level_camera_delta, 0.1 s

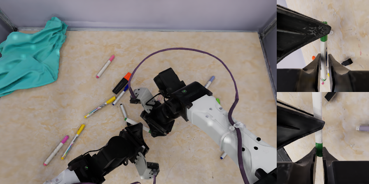R 48 666 112, -53 83 -17, 40 42 82, 11. L 2 666 122, 68 54 49, -27 81 -52, 12. Camera 747, 0 93 36, 100 1 0

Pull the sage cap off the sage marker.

R513500492497499498489 L498501499500498501488
